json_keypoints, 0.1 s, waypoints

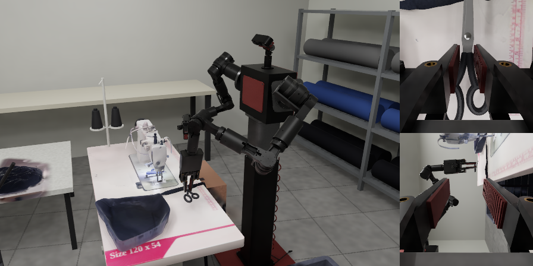R 328 -244 125, 31 95 -1, 0 -1 -100, 44. L 494 298 68, 0 -30 -95, -100 1 0, 18. Camera 936 1678 870, -32 -88 -34, -94 34 0
{"right": {"points": [289.9, -357.9, 126.1, 327.8, -243.7, 156.8, 327.5, -244.2, 93.3]}, "left": {"points": [493.9, 334.3, 182.0, 474.9, 298.0, 67.7, 512.7, 297.5, 67.8]}}

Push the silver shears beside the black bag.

{"right": {"points": [289.8, -354.6, 128.5, 327.0, -240.4, 160.8, 327.2, -240.7, 95.5]}, "left": {"points": [527.4, 408.1, 166.8, 517.4, 370.4, 52.9, 537.4, 370.4, 52.9]}}
